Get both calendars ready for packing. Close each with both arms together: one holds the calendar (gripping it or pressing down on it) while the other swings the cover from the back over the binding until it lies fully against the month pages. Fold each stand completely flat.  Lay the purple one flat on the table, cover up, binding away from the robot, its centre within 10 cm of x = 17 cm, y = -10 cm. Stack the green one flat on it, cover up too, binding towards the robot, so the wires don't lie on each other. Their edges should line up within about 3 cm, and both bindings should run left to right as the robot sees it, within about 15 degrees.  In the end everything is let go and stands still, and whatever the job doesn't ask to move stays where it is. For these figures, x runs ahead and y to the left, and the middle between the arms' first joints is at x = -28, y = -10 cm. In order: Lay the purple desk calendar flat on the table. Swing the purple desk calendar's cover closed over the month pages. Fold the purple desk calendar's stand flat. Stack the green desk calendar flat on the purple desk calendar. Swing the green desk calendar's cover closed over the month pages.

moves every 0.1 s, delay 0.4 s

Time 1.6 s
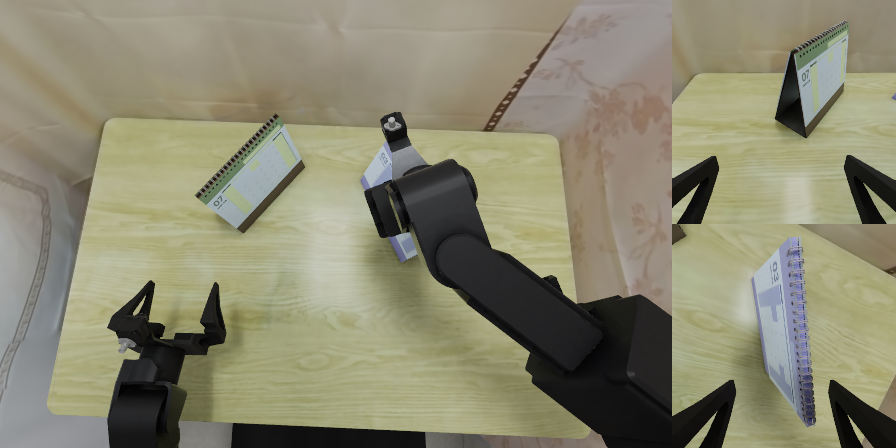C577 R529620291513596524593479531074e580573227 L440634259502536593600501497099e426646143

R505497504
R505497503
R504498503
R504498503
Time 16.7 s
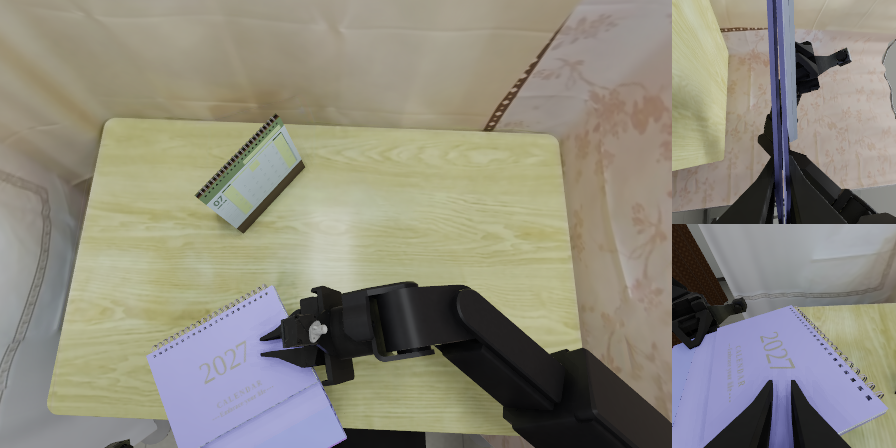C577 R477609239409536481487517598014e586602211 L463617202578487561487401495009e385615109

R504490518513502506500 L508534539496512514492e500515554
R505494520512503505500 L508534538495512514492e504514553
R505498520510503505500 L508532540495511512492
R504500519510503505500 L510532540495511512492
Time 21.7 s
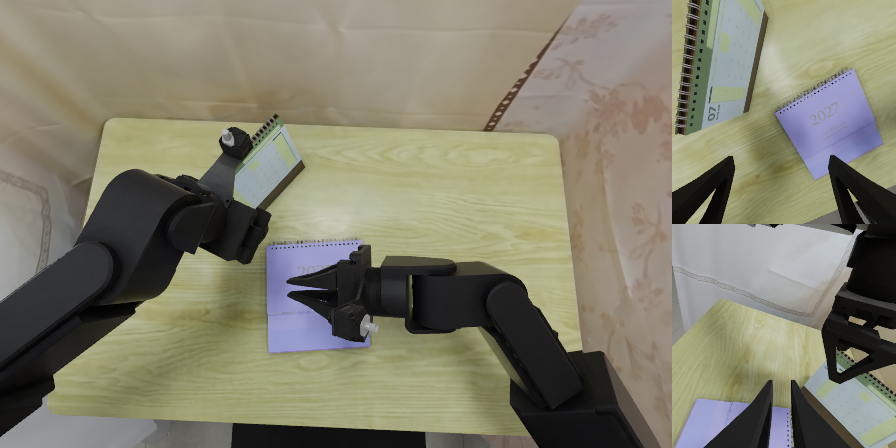C577 R485608257404527506497467594014e586608207 L467617282512598516589497454074e401570225

L488499536502503513500
L489499519501501507500
L490495511502497502500
L495492506
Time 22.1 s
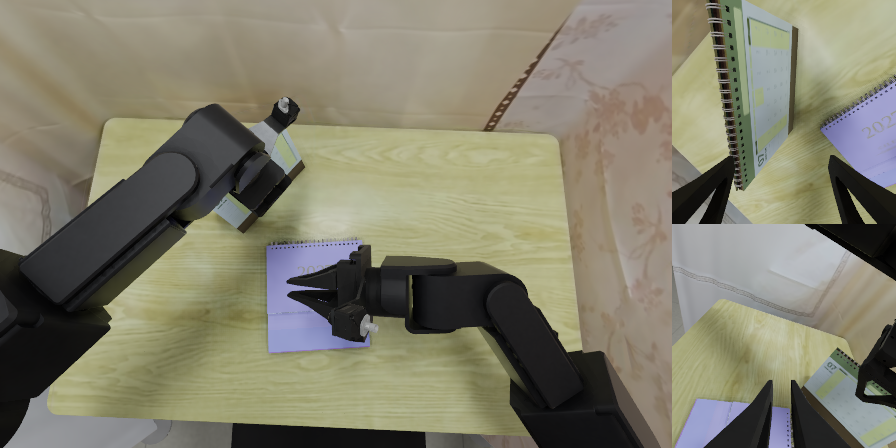C577 R485608257404527506497467594014e586608207 L467622300486598517575521437074e420560234

L496492505e500491500
L496492504
L496491504
L497494503
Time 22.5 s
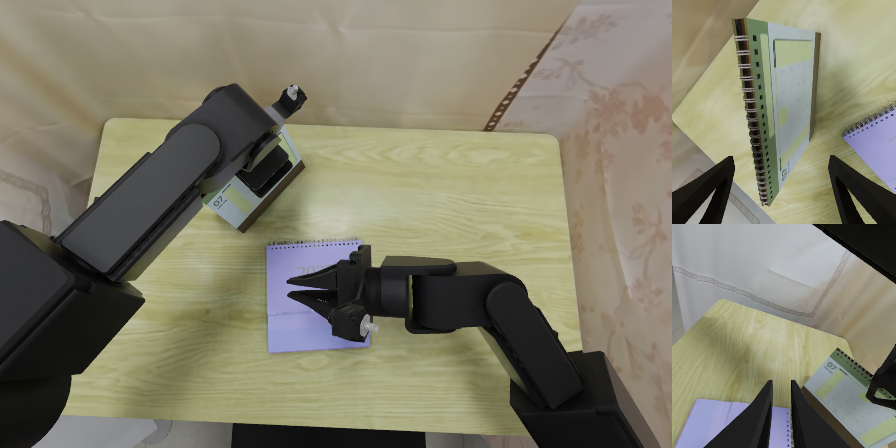C577 R485608257404527506497467594014e586608207 L465624306479596518571528435074e429559236

L499498501
hold
L498499501
L498499501
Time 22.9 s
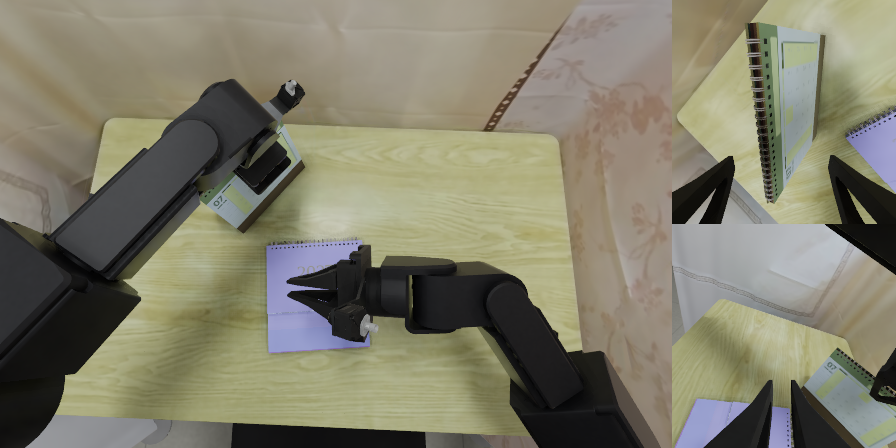C577 R485608257404527506497467594014e586608207 L464623307478596519571529436074e429557236

hold
L498501500
hold
hold
hold
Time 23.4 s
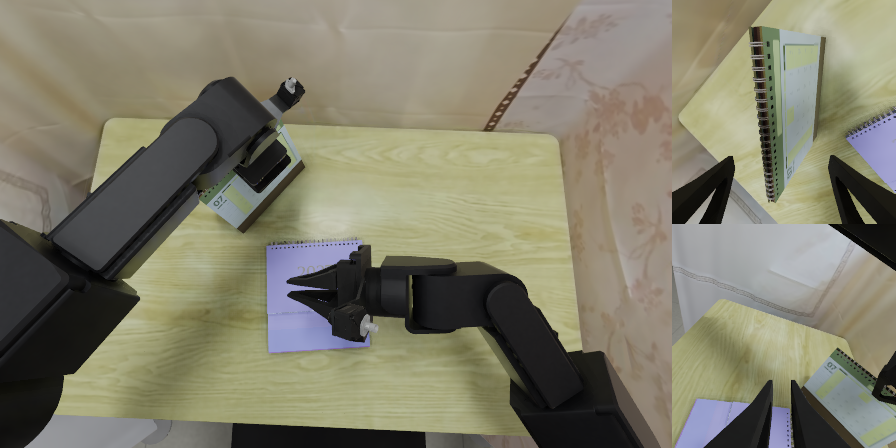C577 R485608257404527506497467594014e586608207 L464622307478596520571529436074e429557236

L493515502500498500496
L489530505500497500500
L485542504498497501500
L487552500496497502500
L497540498497498502500
L504523498
L506510499500501500460
L506507498500501501460
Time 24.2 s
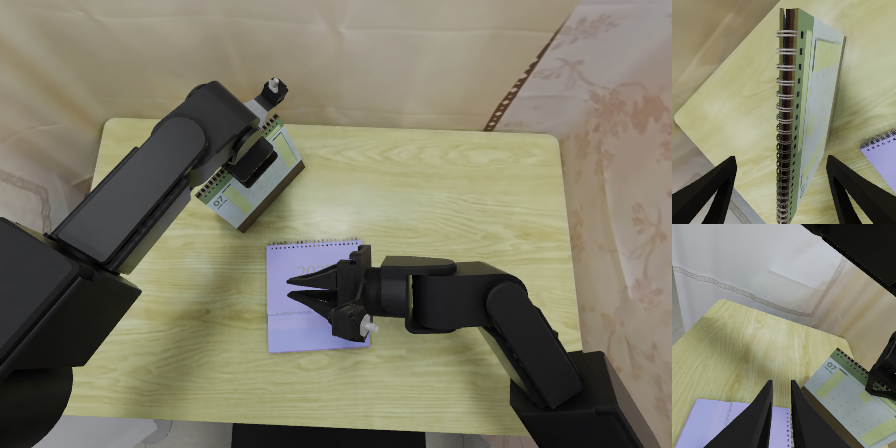C577 R485608257404527506497467594014e586608207 L458630311479596520574529440070e430560236

L507506497499502501460
L507505497499502501464
L506507497499501501470
L504509496499501501472
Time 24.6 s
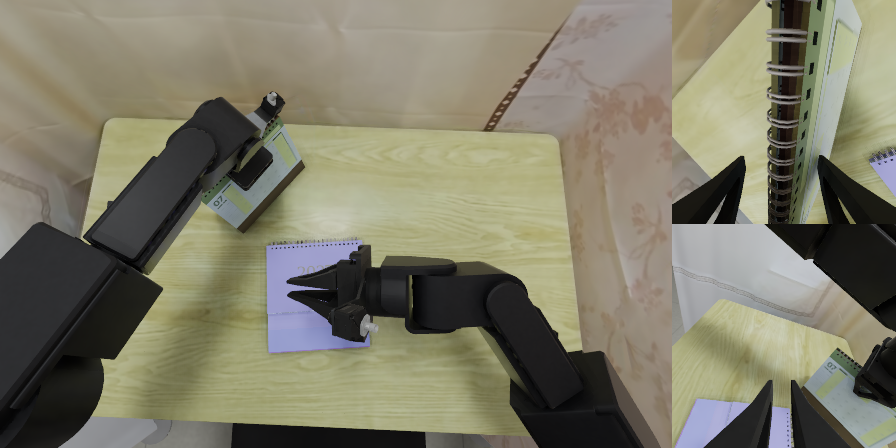C577 R485608257404527506497467594014e586608207 L457637311478596518575529441046e434564236

L504509496499501501472
L504509496499501500472
R501500502501500500540 L504501495
R502500504503500501540 L503493495
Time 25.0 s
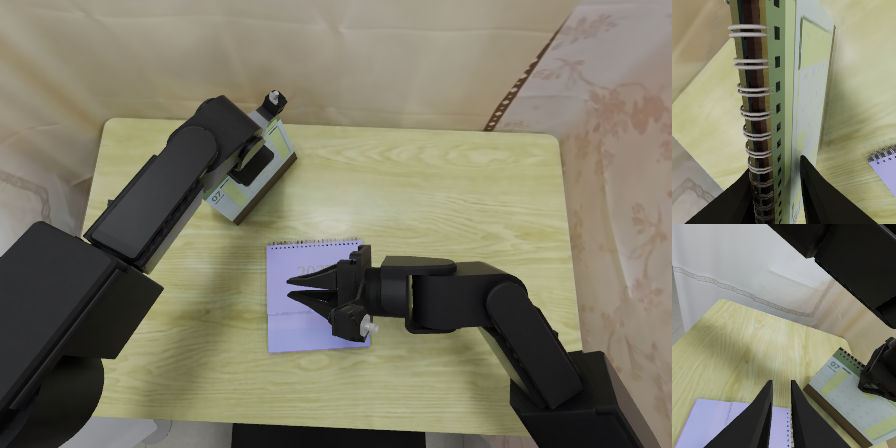C577 R485608257404527506497467594014e586608207 L457636311478596519575529440028e434564236

R505500512508502502527 L504467493499501498490
R507500517512503503507 L502442494501500497490
R508501519512503504500 L504438496507495488490
R508504518511503503500 L507444496511489480476e452473488
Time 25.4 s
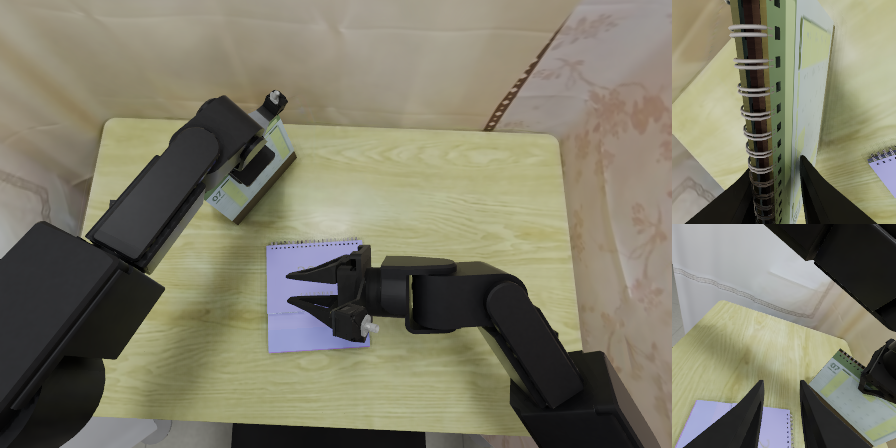C577 R485607257404526506497466594038e586608207 L458636311477596519575530441028e433563236

R509506518510504503500 L507466486510489477489e451487485
R509506518510504503500 L506475484510490479489
R511508518511504503500 L509475483509490477489
R512509519511504503500 L510476484509490477490
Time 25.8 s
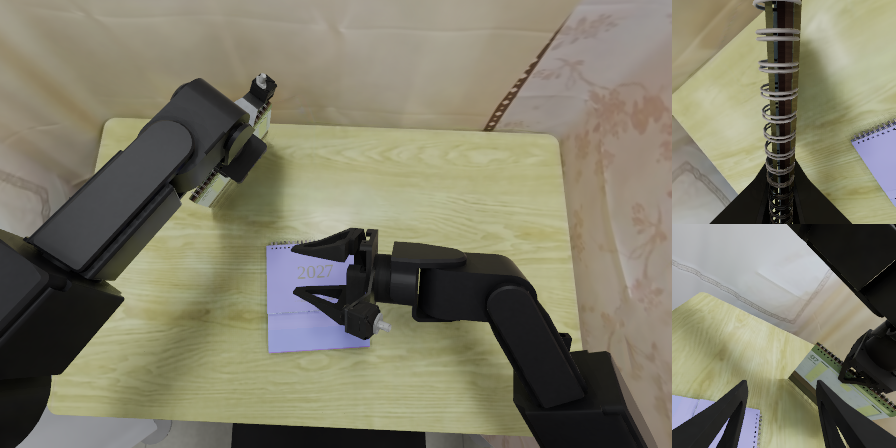C577 R487605263403519512501448586054e586609207 L458623308485597519583523449012e423558234

R512512518510504502500 L510480482509490477490
R512514518509504501500 L509479482509489477490
R513515518509504501500 L508476482509489477490
R514514519510504500500 L508473483510489477490
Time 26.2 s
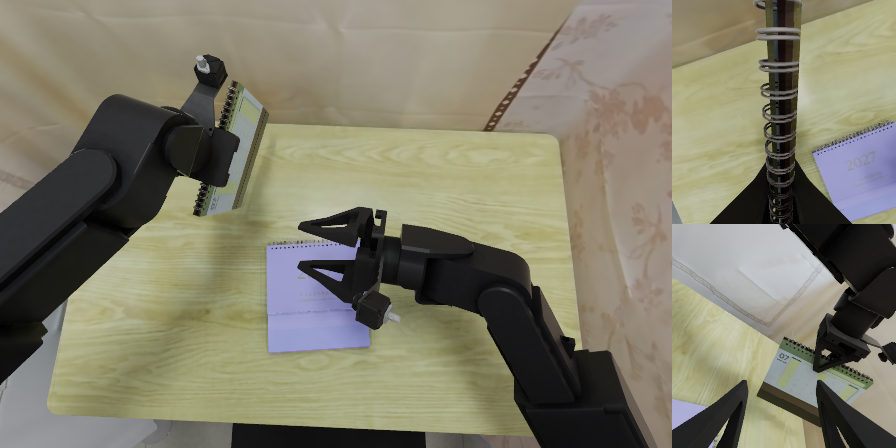C577 R489602270402508519508433573054e586609206 L458614303509595531595501469011e406558228

R513515518510504500500 L507473483510489477490
R513513519510504501500 L507473482510489477490
R513512520510504502500 L506473483511488477490
R512512520510504501500 L506472483511488478490e495547477
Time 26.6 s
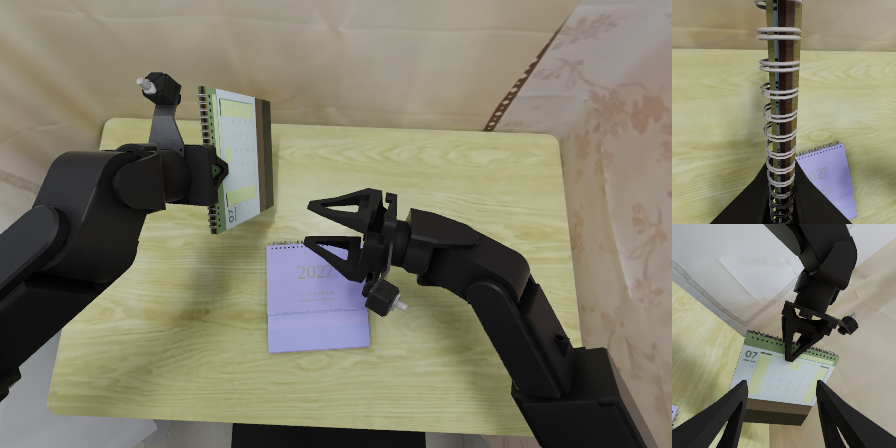C577 R491601277403498523515421559054e586609207 L460610298529584545596473488011e394568221

R509511520510504501500 L506472482511488477490e502551477
R506508519511503502500 L510470483512488476490
R506508520511503502500 L515470481511490476490
R508509521510503502500 L514468482512490476490
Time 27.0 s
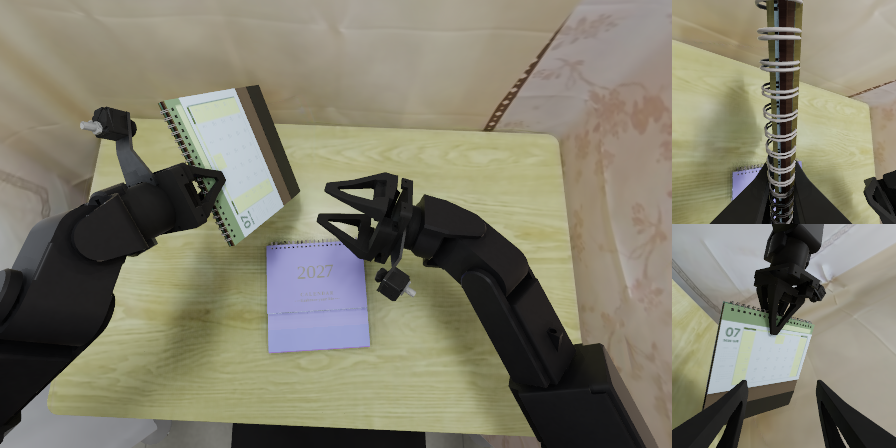C577 R496602283404489526522412543054e586608207 L461605292541567561584446503011e389584213

R508510521510504501500 L510469482512489476490
R508510521510504501500 L508470482512488476490
R507509517507503501500 L508473484510491480490
R506509516504503501500e486502505 L508476487509494484490
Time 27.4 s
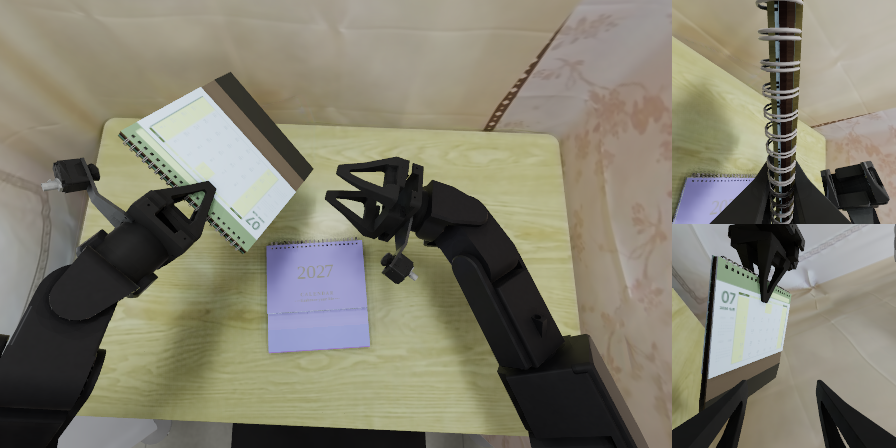C577 R499601290406478526528407524054e582609209 L461599287543546578562423512012e392604203

R504508509e491503502 L503480493506497492490
R504506506 L502483496505500496490
R503505502 L500483499504501499490e504500502
R504505502 L499485499504501499490
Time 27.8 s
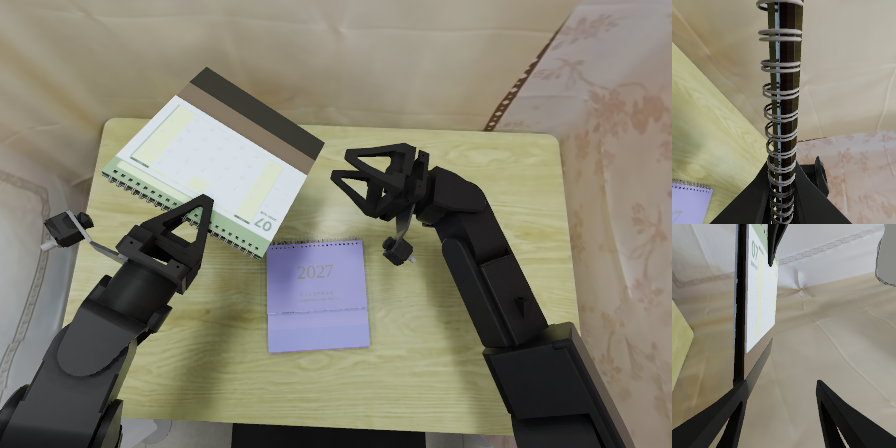C577 R501602296407472524531405509054e577608212 L462594281538527589537408512012e405622195

R504505502 L501484499504500498490
R504505502 L501486498503500498490
R503504502 L502489499503501499490
R502503501 L502491500
